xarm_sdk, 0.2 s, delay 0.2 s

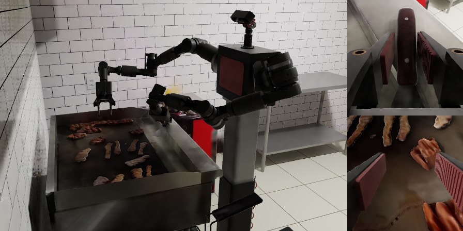R 609 -378 123, 14 76 -64, 98 -18 0, 58. L 274 -273 66, -43 -69 -59, -85 53 0, 27. Camera 845 1408 756, -32 -88 -34, -94 35 0
right.set_servo_cartesian([609.5, -377.7, 123.4, 179.9, -50.2, 79.9])
right.set_gripper_position(577)
left.set_servo_cartesian([273.6, -273.4, 65.6, -179.7, -54.1, -122.3])
left.set_gripper_position(263)

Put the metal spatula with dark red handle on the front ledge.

right.set_servo_cartesian([609.7, -377.6, 123.4, 179.9, -50.2, 79.9])
right.set_gripper_position(595)
left.set_servo_cartesian([273.6, -272.1, 63.0, -179.5, -53.7, -122.5])
left.set_gripper_position(126)
